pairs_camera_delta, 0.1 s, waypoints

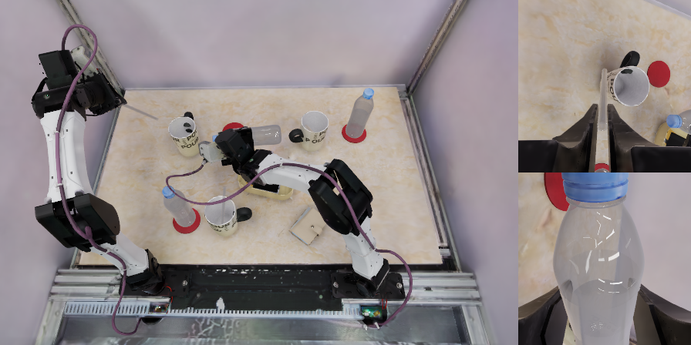R -48 -113 1006, -21 -46 86, -7 -87 -49, 53. L -382 -198 867, 8 -38 92, 92 -33 -22, 9. Camera 966, -4 -48 -88

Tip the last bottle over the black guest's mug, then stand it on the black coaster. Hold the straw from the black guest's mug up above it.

R: position x=-77 y=-79 z=-32 rotation rx=+19.4 ry=-1.5 rz=-9.9 grip=-12 | L: position x=-5 y=-13 z=-12 rotation rx=+3.2 ry=-0.8 rz=+0.8 grip=-9
